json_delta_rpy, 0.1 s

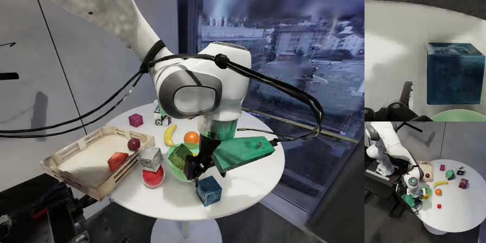R 522 -249 72, -2 1 -100, -94 35 2, 87. Camera 260 -417 429, 60 64 -48, 72 -69 -1

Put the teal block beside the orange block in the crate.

{"arm": {"position": {"x": 0.1, "y": 0.2, "z": -6.7}, "grip": 1.00}}
